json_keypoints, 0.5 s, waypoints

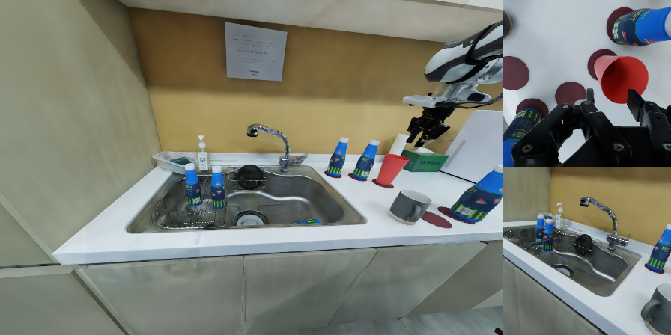R 636 -403 245, 12 0 -99, 96 -26 12, 44. Camera 122 382 379, 89 -13 -43, -12 -99 5
{"arm": {"points": [621.4, -403.0, 364.5, 605.4, -394.2, 241.6, 667.2, -411.0, 249.3]}}

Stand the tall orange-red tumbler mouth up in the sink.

{"arm": {"points": [617.6, -405.9, 364.6, 599.5, -396.7, 242.0, 662.0, -413.7, 248.7]}}
